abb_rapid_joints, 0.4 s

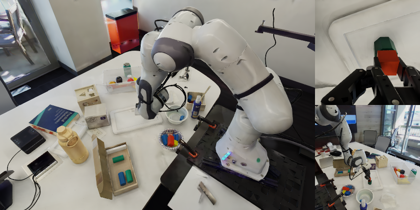R joints 23 50 -20 -127 9 182 54, 541 -38 74, 16 -22 -96, 79 61 0, 30. Camera 34 516 904, 42 -55 -72, -80 -61 0
MoveAbsJ [23.1,49.8,-19.6,-126.8,9.1,181.8,53.7], vmax, fine, tool0;
g_MoveTo 29.6;

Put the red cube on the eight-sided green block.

MoveAbsJ [23.1,49.8,-19.6,-126.7,9.2,181.8,53.7], vmax, fine, tool0;
g_MoveTo 55.7;
